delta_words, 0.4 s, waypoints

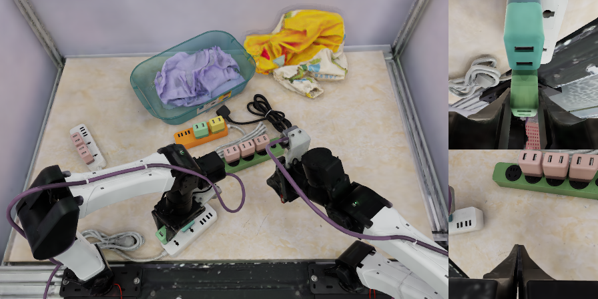R 75 797 371, -59 52 61, 79 26 55, 0. L -176 861 271, -15 98 -13, 69 1 -72, 26. Camera 951, -4 87 50, 100 5 0

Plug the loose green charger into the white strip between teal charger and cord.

R right 0 L right 6 down 6 away 5 tipaway 1 tipright 1 close 26
